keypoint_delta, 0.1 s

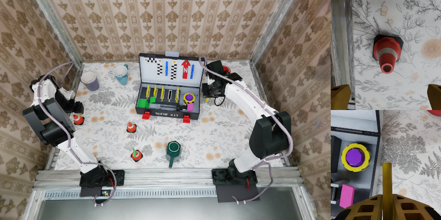R 207 744 533, -4 89 45, 100 2 4, 7. L -479 805 449, 0 100 0, 99 0 15, 77. Camera 901, -1 86 51, 100 1 0

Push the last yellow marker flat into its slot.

R470482509520497509505496505 L500500500505500501496500499
